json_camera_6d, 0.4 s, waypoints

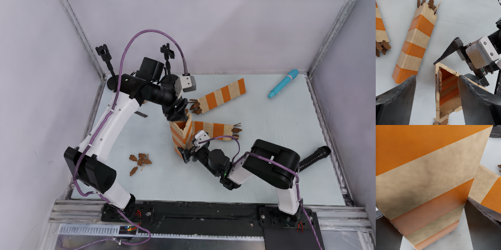R -6 74 975, -66 -61 44, 75 -58 33, 73. L -13 -49 826, 79 21 58, 19 81 -55, 54. Camera 963, -4 -53 -85
{"right": {"position": [-0.006, 0.074, 0.975], "rotation": [-0.058, -0.546, -0.836, 0.747, -0.580, 0.326], "gripper": 0.073}, "left": {"position": [-0.013, -0.049, 0.826], "rotation": [0.582, -0.548, -0.600, 0.192, 0.811, -0.553], "gripper": 0.054}}

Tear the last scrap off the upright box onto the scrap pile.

{"right": {"position": [-0.003, 0.082, 0.985], "rotation": [-0.101, -0.564, -0.819, 0.746, -0.588, 0.313], "gripper": 0.067}, "left": {"position": [-0.013, -0.052, 0.823], "rotation": [0.578, -0.543, -0.609, 0.192, 0.816, -0.545], "gripper": 0.054}}
